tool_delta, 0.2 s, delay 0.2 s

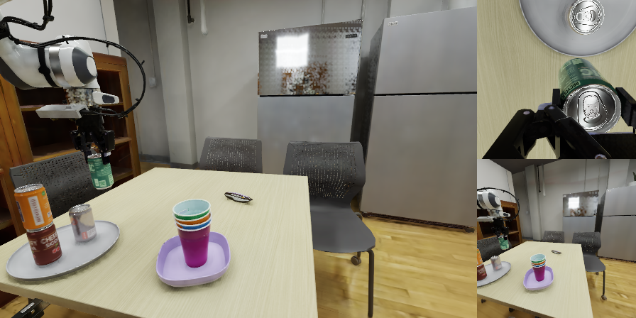R -445 187 700, 1 100 2, -97 0 23, 58. Camera 420, -1 26 96, 100 3 0

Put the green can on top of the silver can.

R578521513500503500461
